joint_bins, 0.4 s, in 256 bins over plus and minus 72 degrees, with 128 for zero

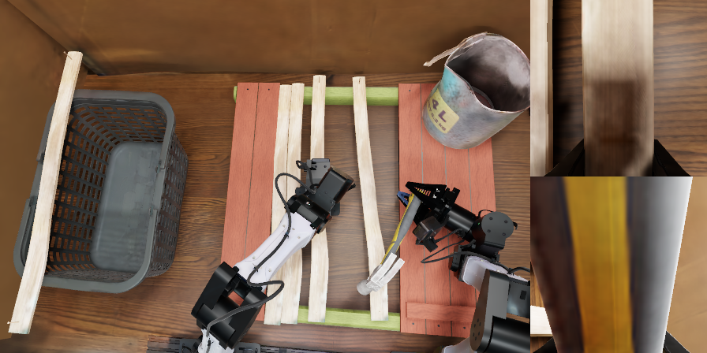R joints -14 109 34 73 -72 -62, 382 -177 169, 53 85 0, 43 -27 86, 35. L joints -35 116 81 -33 -15 -33, 398 19 63, 44 0 -90, 1 -100 0, 35. Camera 156 7 1128, 26 13 -96, 4 -99 -13

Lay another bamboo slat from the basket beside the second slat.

128 128 128 128 128 128 0 128 129 128 128 128 128 117
